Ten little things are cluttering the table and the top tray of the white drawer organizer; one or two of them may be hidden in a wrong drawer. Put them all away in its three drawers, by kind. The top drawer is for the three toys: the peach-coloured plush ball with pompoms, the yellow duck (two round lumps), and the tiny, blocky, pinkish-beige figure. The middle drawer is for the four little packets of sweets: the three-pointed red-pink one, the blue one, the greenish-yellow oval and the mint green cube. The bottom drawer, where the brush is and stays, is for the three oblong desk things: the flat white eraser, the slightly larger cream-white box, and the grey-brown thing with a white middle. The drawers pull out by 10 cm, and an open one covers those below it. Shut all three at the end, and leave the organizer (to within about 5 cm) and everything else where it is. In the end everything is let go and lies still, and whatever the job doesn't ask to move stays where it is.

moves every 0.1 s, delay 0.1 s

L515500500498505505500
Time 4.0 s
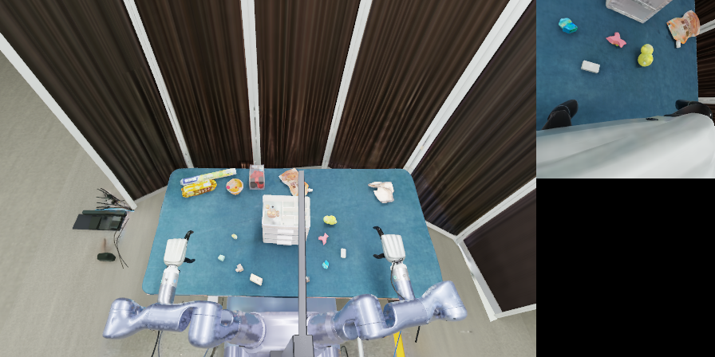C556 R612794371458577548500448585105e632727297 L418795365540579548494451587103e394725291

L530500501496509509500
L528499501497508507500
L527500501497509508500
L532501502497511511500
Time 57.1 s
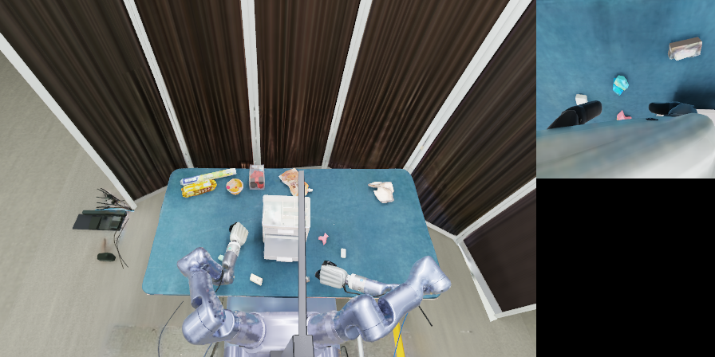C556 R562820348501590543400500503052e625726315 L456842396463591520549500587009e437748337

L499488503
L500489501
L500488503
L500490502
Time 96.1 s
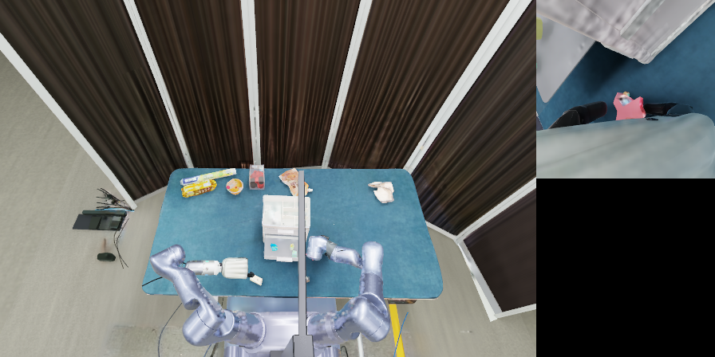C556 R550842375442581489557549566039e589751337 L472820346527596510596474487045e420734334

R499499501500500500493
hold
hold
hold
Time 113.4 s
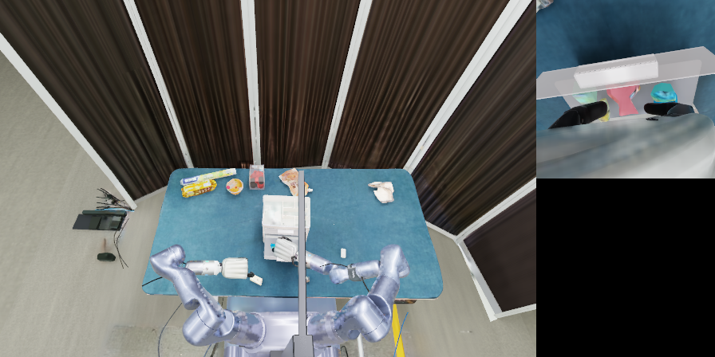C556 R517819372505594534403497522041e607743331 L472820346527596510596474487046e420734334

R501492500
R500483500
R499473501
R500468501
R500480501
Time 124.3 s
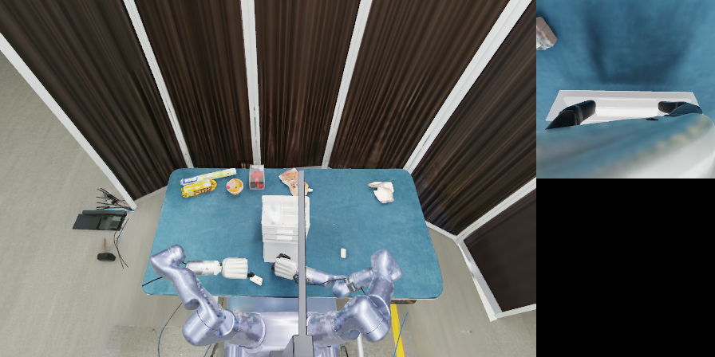C556 R516834360501590544400500503069e602751330 L472820346527596510596474487047e420734334

R500500498498500500523
R500500499499500500523
R500500500500500500512
R500500500500501500505
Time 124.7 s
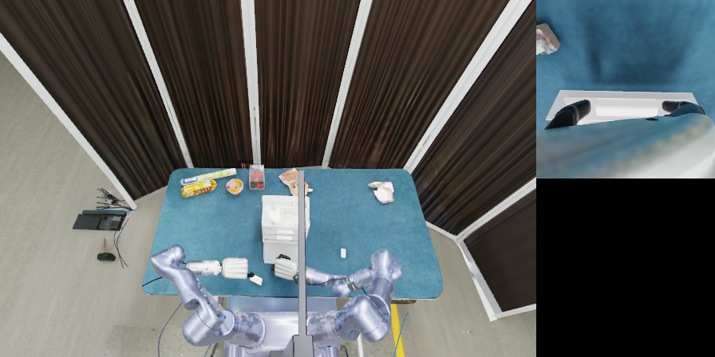C556 R516834359501590543400500502081e603750330 L472820346527596510596474487047e420734334

hold
hold
hold
hold
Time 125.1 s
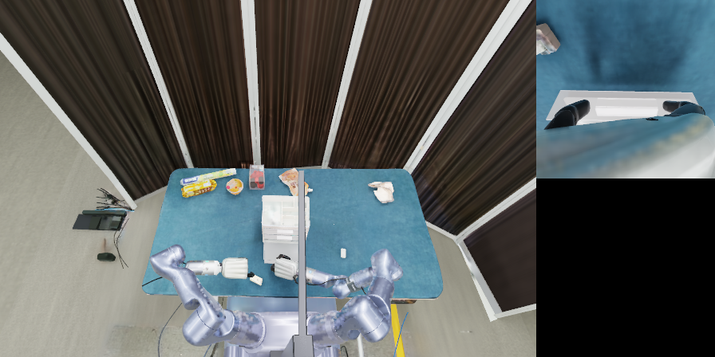C556 R516834359502590543400500503081e603750330 L472820346527596510596474487047e420734334

hold
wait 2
R501494493
R501487486
R513486484499503500500
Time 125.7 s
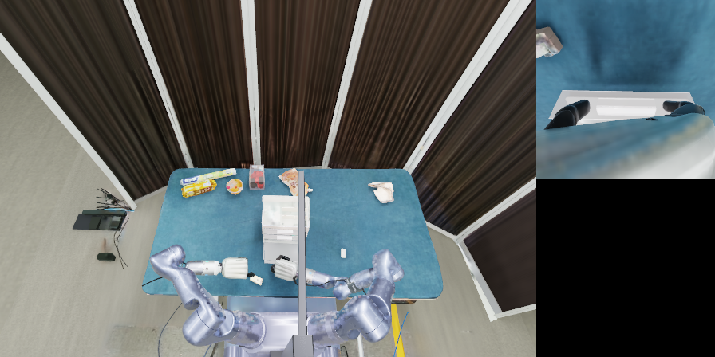C556 R516832357501590543400500503081e604750329 L472820346527596510596474487047e420734334

R524487485499505500500
R533493489499505500492
R536496494500504500492
R536497497501504499500
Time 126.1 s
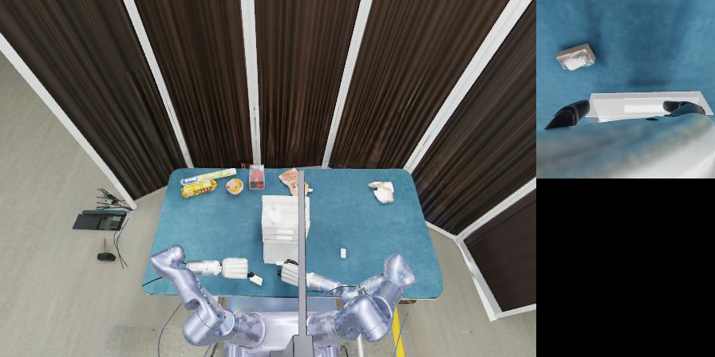C556 R528827351503591542400500509080e613746324 L472820346527596510596474487047e420734334

R535499500501504500491
R536502503501504500492
R537504505501503499500
R535506508501503499492
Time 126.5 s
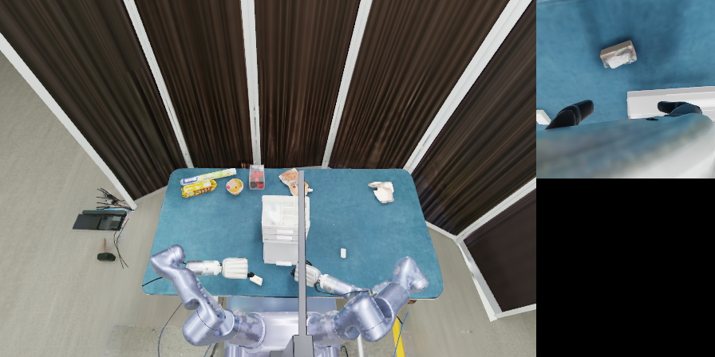C556 R540828351505591541401499514071e618742320 L472820346527596510596474487047e420734334

R534507511501504499491
R533507511501504499500
R532509513501503499492
R531511514501503499492
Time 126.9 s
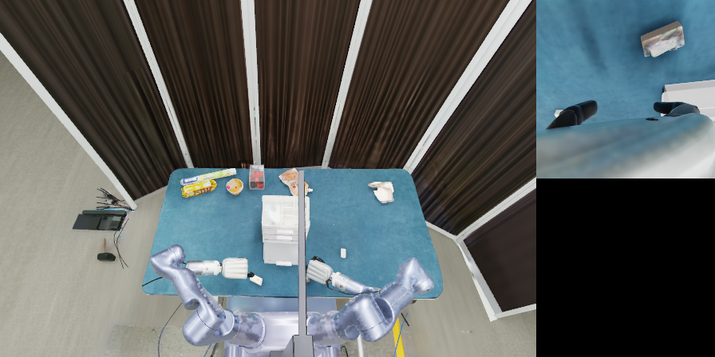C556 R554831355508591541402500520059e620740318 L472820346527596510596474487047e420734334

R527510514501503500500
R515506507
R511505507501501500494
R512506508500501500494
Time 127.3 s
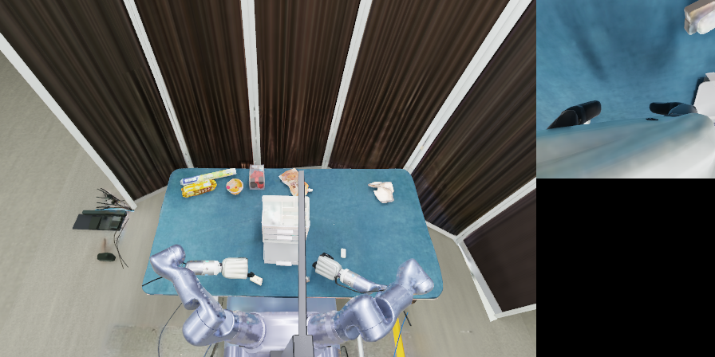C556 R564835360510591541403500525052e620741318 L472820346527596510596474487047e420734334

R513506508
R508505506501501499500
R506504505
R506503504
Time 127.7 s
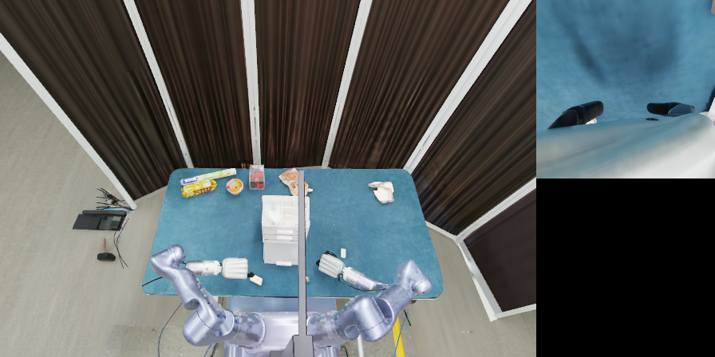C556 R568837363511591541404500526048e619742318 L472820346527596510596474487047e420734334

R506502504
R504503503500500500500
R504503503
R504502503500501500500
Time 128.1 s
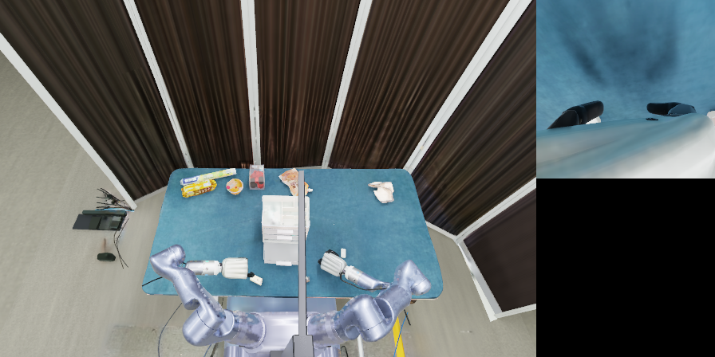C556 R571838365512591541404500528048e619743318 L472820346527596510596474487047e420734334

R502501502
hold
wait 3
R514500508
R526500515
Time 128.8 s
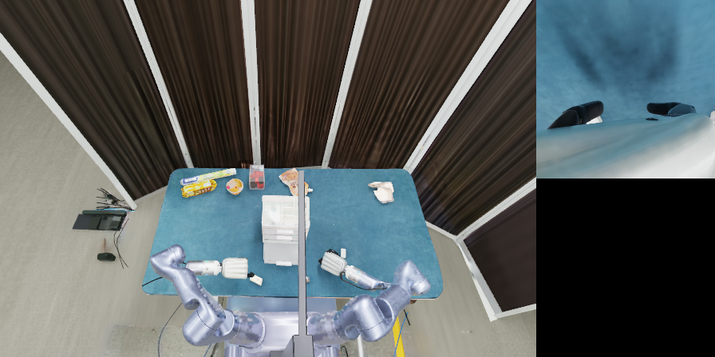C556 R573839367512591540404500529048e618744318 L472820346527596510596474487047e420734334

R520499512
R516500511
R521502513
R521504514
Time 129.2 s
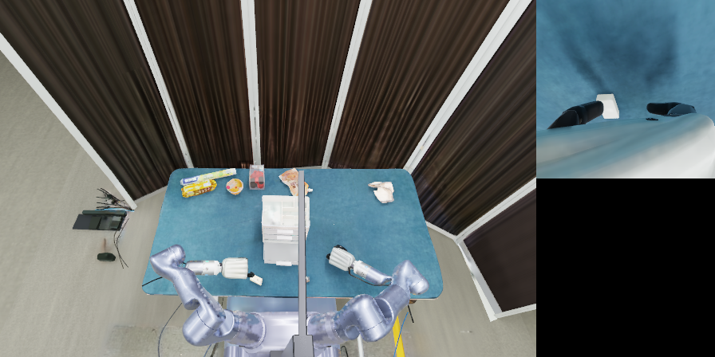C556 R584839373513591540404500530048e617746318 L472820346527596510596474487047e420734334

R514506509
R508509504
R505510501
R500510499
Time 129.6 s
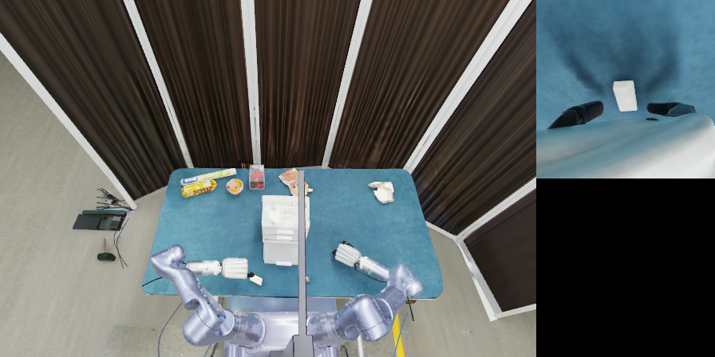C556 R589842377512590541404500529048e614751317 L472820346527596510596474487047e420734334

R499509498
R498505498500499501481
R499502498499499501481
R499500498500499500495
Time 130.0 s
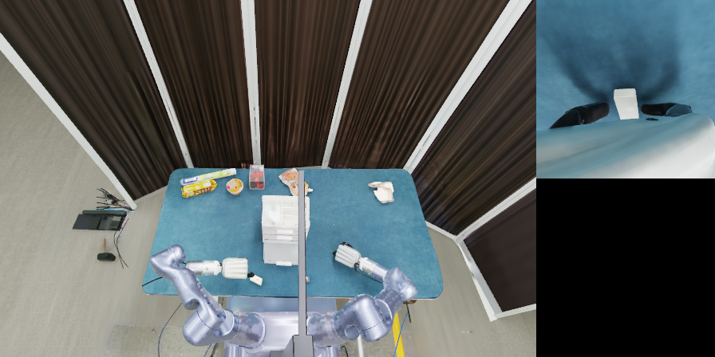C556 R589844376512591541404499529031e612755316 L472820346527596510596474487047e420734334

hold
hold
hold
hold
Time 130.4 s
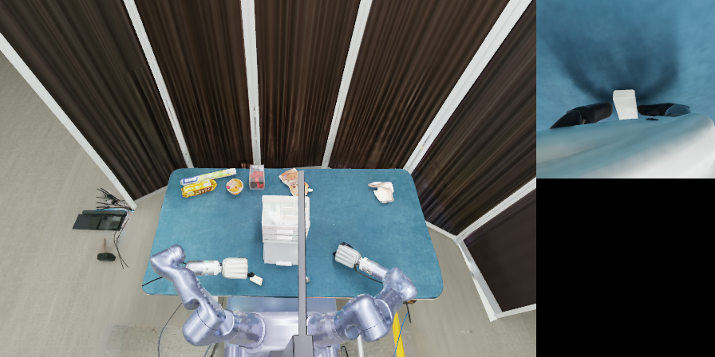C556 R589844376512591541404499528028e612755315 L472820346527596510596474487047e420734334

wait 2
R500503500
R500505500
R498504499499500500473
R498502499499500500473
R500501500500500500483
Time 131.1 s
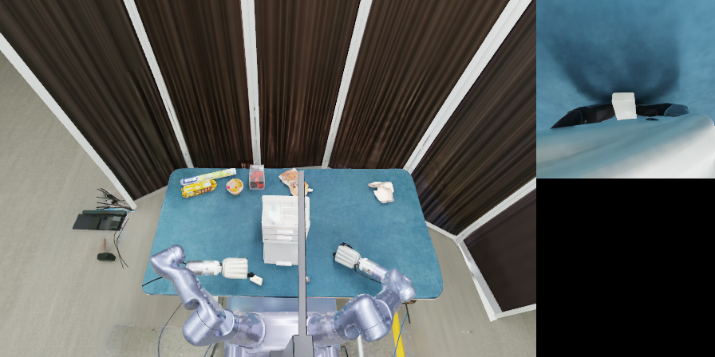C556 R589845376512591540404500528020e611757315 L472820346527596510596474487047e420734334

R500501500500500500483
R499501500500500500483
R499492500
R499483500
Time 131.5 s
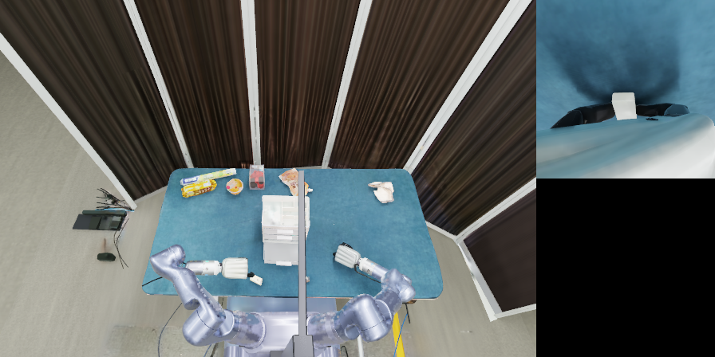C556 R588845375511591540404500528020e613754316 L472820346527596510596474487047e420734334

R503472504
R504466505
R503478504
R503492504
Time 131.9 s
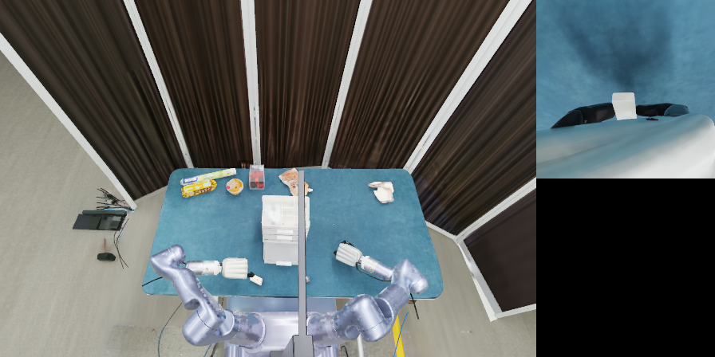C556 R588835375511591540404500528020e618744319 L472820346527596510596474487047e420734334

R500499502
R500499502
R500499502
R500499502
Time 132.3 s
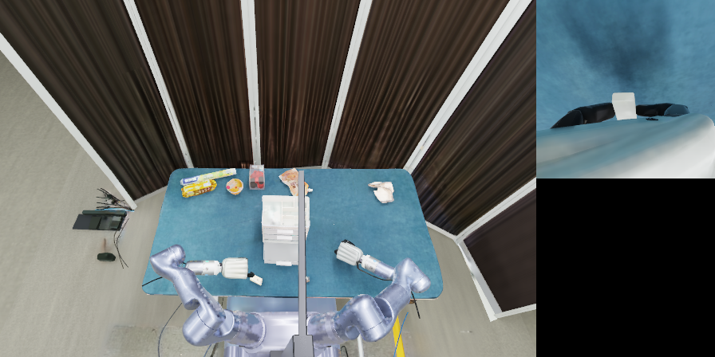C556 R589834376512591540404500528020e619741320 L472820346527596510596474487047e420734334

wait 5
R488493495499499501490
R475487489499497503490
R471484488498496503490
R483490492
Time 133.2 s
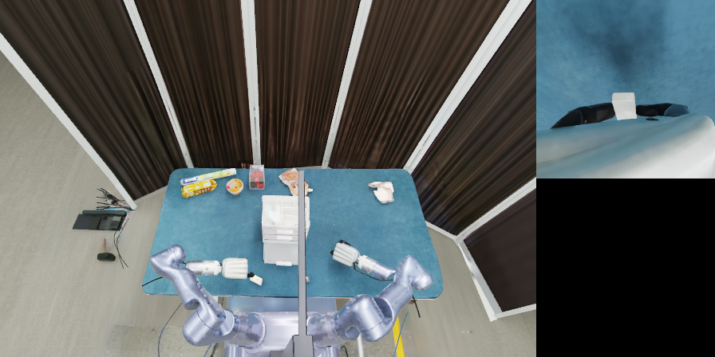C556 R580830372507592539403497525020e619737321 L472820346527596510596474487047e420734334

R482491494499498502490
R475490492498497503490
R468487491498496503490
R480491495499497501490
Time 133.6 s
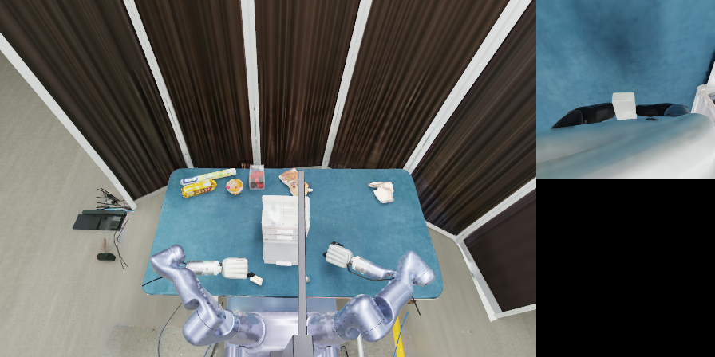C556 R570826369502593538402494520020e619733323 L472820346527596510596474487047e420734334

R480494496498497502490 L501502500500496501500
R473493495498497502490 L502505500499492502500
R465491494498496503490 L501506501498490503500
R479494496498497502490 L500504502499493502500
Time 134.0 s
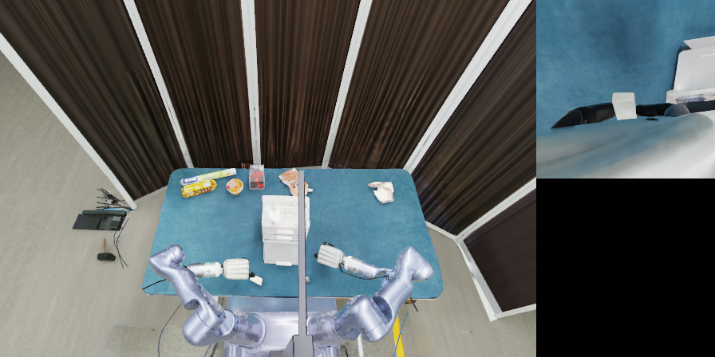C556 R559823367497594535402491516020e617730326 L473822345524596512597476496047e420733334

R479496498499497502490 L500504501499493502500
R471497497498497502490 L501505501499492502500
R462496496497496503490 L502506501498491503500
R476498498498497502490 L501504501499493502500
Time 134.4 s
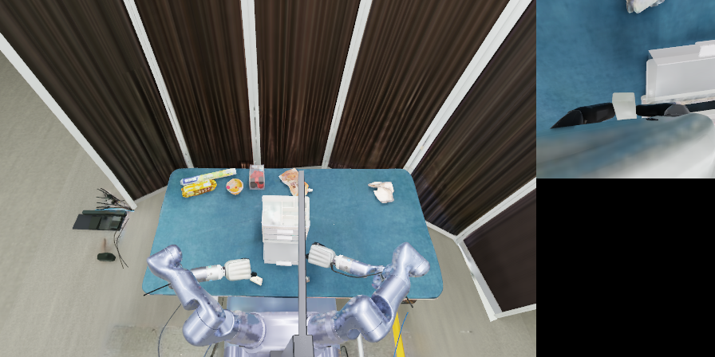C556 R549821366493594533401489513020e615730329 L474823345521597512598479505047e418732333

R477500500499497502490 L500503501499493501500
R470502501498496502490 L501505501499491502500
R463501501497495503490 L502506501498490503500
R477501501498497502490 L500504501498493502500
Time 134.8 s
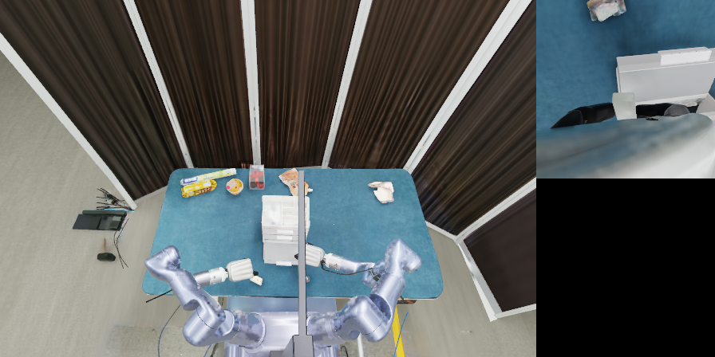C556 R537821366488595530401485508020e610732333 L475825346516598513597481517047e417732332

R477505503499497502490 L500504501499493501500
R471510506498496502490 L501505501499492502500
R464509505497495503490 L502506499497491502500
R477506503498497502490 L501504500498493501500
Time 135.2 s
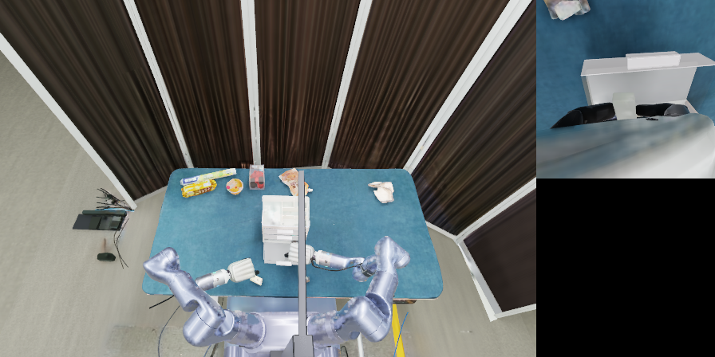C556 R526823368484595526402482504020e603736337 L475827346512598513595485528047e416733331

R481512504499497502490 L502505500498491501500
R478520507498496502490 L504508500497487502500
R483514501499496501490 L503506498497491501500
R492514497499496501490 L503506499496490501500
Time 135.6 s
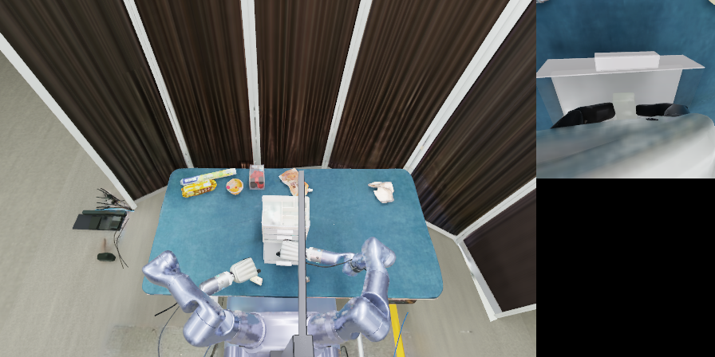C556 R518828371480595523402479500020e595743339 L476829346508599511590488541047e415736329

R499520499498497501490 L503508501496487502500
R499521498499497501490 L505509499495485502500
R499518496 L504509499496484502500
R500511496500499500522 L505509499495484501500
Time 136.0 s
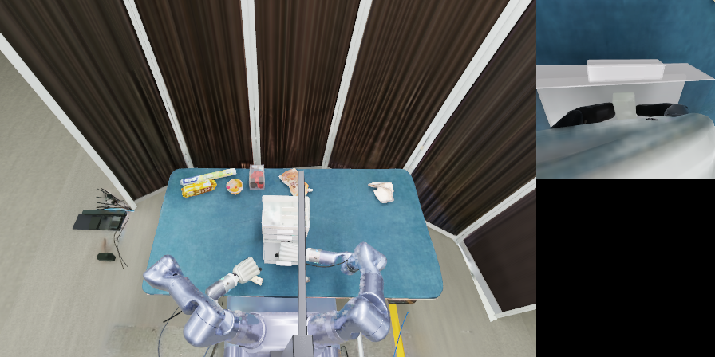C556 R516835372477595521403478497020e590750338 L478832346503600508582493557047e415740326

R500504496500499500522 L504509500495484500500
R501501498500499500513 L504509500495484500500
R501502499499500500505 L504510499495484501500
R501493498 L503505500497491500500
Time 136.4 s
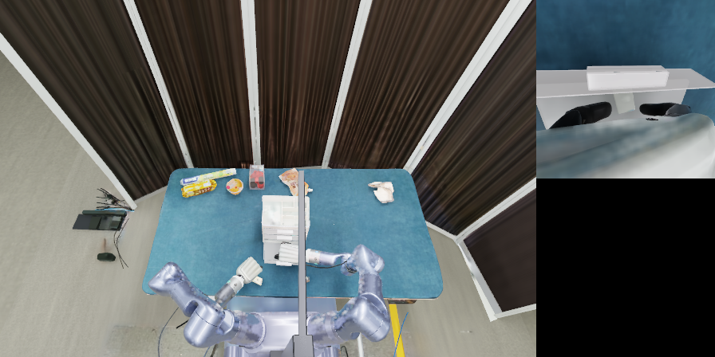C556 R516837371477595521403477496031e589752337 L479836346500600502567499574048e416748323

R501485498 L502501499499497499500
R501487503
R502490504
R501490501
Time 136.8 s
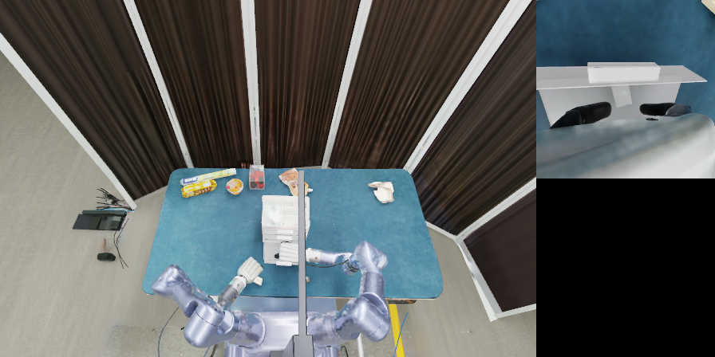C556 R516832370477595520403477496032e591747338 L480837346500600500563500578048e417751322

R500490502
R501492501
R501492501
R501493502
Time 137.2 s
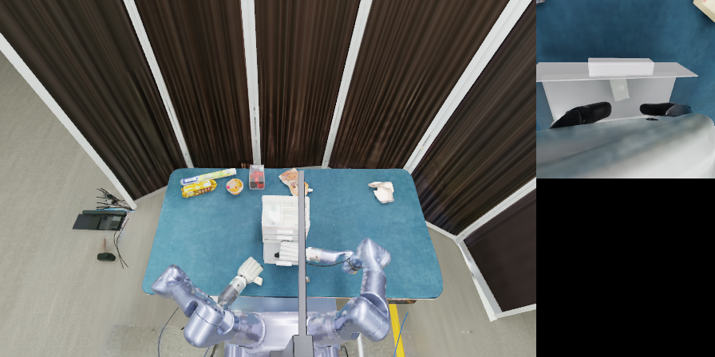C556 R516829370477595520403477496032e593744340 L480837346500600500563500578048e417751322

R500493502
R500493501
R500496501
hold
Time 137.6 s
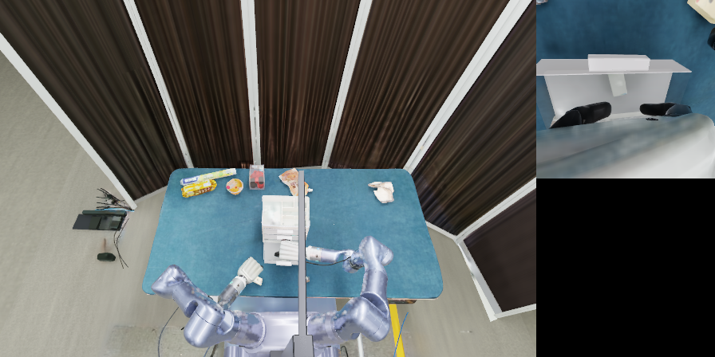C556 R516826371477595520403477496032e594741340 L480837346500600500563500578048e417751322

hold
hold
R508497488504500498511 L505505498
R516493475508500496511 L509509495
R518494472506501496507 L510509494
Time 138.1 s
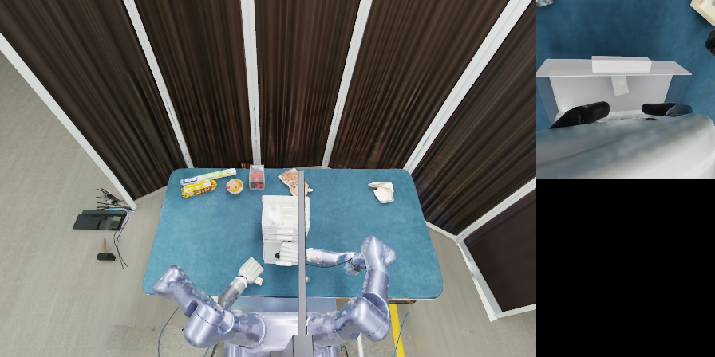C556 R518825367479594526402479494037e596740339 L481838346500600501563499578048e418752321

R519500475506501496513 L506508496
R519505472508501496512 L504508498
R520508469507501495507 L503508498
R518512469507500495513 L502507498
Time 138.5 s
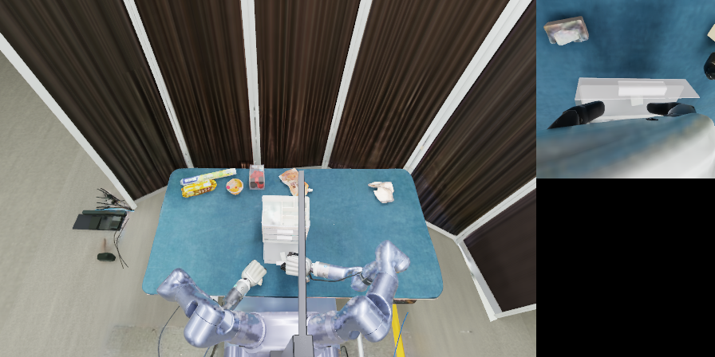C556 R525825356485591538401487492047e606740333 L484841344500600501563499578048e421756320

R517515471508500496512 L500507498
R516517468507500496507 L500506499
R514519470507499496510 L500504499499500500460
R512522472508499497510 L500501499499500500460
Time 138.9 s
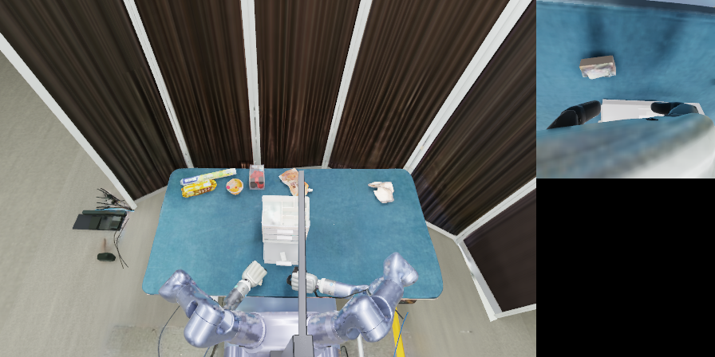C556 R533832343491586551401496489059e612747323 L484844344500600500563500578025e422757319

R511521475508499497506 L500500500500500500478
R506513483504500499500 L500500500500500500485
R501505493 L500500501500500500485
L500500500500500500485
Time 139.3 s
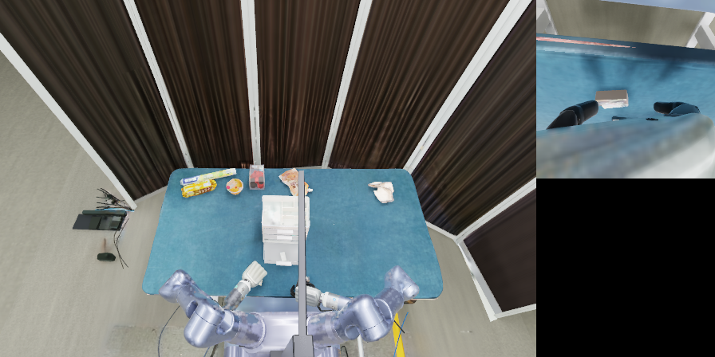C556 R536838337493582557401500489062e613754316 L484844344500600500563500578019e422757319

L500492500
L500485500
L499488502
L499490502
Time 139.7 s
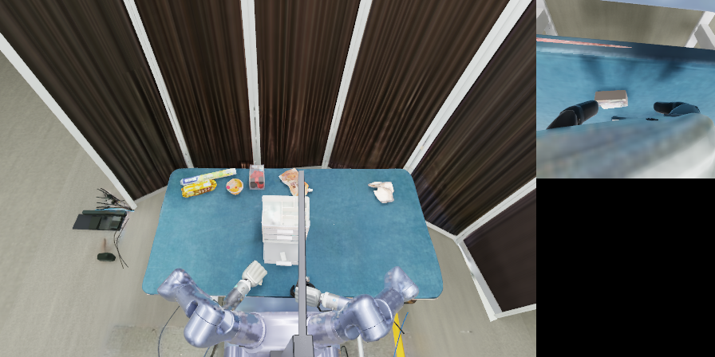C556 R536838336493582557401500489062e613754316 L484840344500600500563500578019e421756320

L499489501
L499489501
L499492501
L499493501
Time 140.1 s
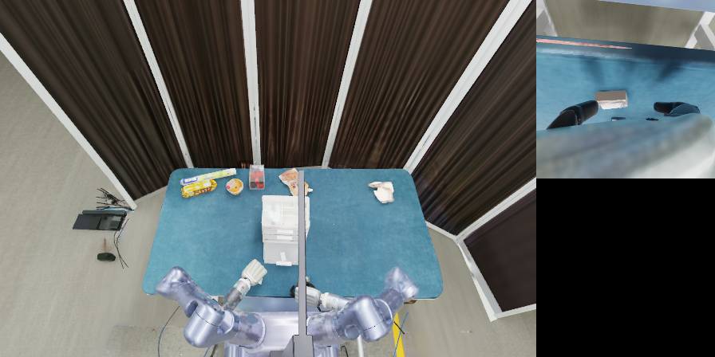C556 R536838336493582557401500489062e613754316 L484836344500600500563500578019e420753321

L499493501
L499492501
L500492501
L500496501
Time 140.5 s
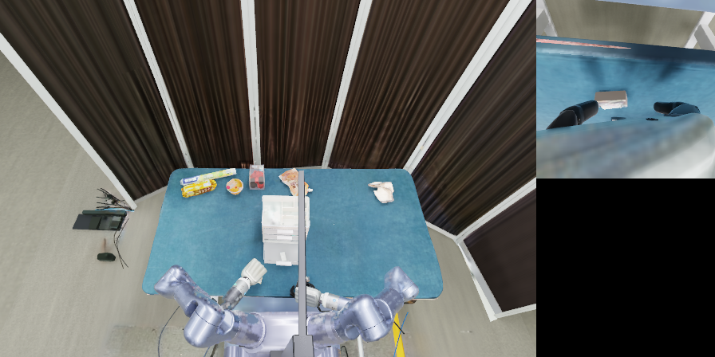C556 R536838336493582557401500489062e613754316 L484833344500600500563500578019e419752322

hold
hold
hold
L505490505502505504490
L511481510503510508490
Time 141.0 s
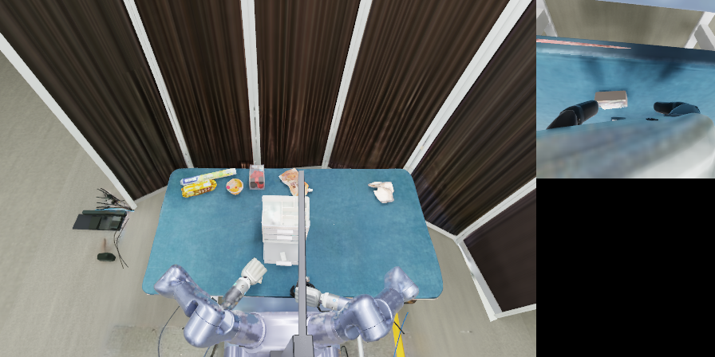C556 R536838336493582557401500489062e613754316 L485832344497600501565501576019e420750325

L517477514504513509490
L518479516504514510490
L520482518505514510490
L520484519505514510490
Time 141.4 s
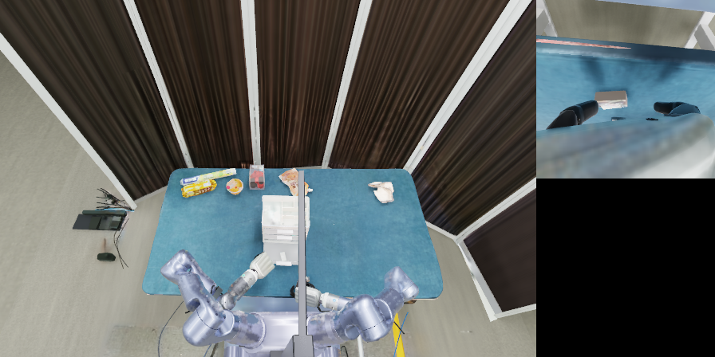C556 R536838336493582557401500489062e613754316 L492823351483598510578507562019e427742335

L520488520505515509490
L520490522507515508490
L518495524508515508490
L518499525507515508490
